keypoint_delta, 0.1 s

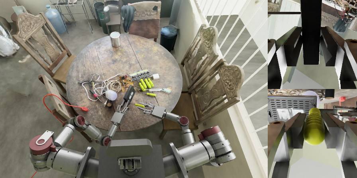R 35 1154 523, -88 21 44, -44 4 -90, 21. L -75 1166 568, 39 0 92, -87 34 36, 24. Camera 1276, -1 86 51, 100 1 0

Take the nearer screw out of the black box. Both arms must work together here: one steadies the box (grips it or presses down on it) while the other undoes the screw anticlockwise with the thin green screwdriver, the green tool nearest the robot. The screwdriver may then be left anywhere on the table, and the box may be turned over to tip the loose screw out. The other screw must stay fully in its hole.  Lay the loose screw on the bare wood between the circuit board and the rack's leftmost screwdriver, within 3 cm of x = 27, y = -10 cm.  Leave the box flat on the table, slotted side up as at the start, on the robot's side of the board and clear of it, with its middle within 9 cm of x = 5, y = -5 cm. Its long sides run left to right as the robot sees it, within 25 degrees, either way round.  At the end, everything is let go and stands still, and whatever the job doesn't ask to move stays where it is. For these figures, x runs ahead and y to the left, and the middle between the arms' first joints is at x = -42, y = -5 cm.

R498502501491500482509499518 L500500500521491491479507509
